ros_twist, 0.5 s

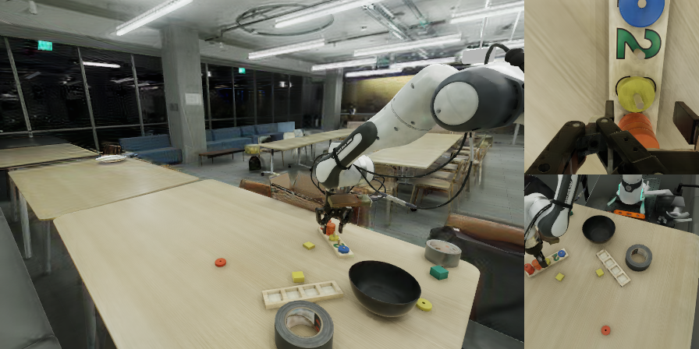R 626 -249 42, 4 -1 -100, 62 79 1, 56. Camera 189 554 508, 69 -68 -26, -71 -71 -1

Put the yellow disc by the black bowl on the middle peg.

twist: {linear: {x: -0.168, y: 0.049, z: 0.066}, angular: {x: 0.17, y: 0.01, z: -0.73}}
gripper: {position: 0.056}
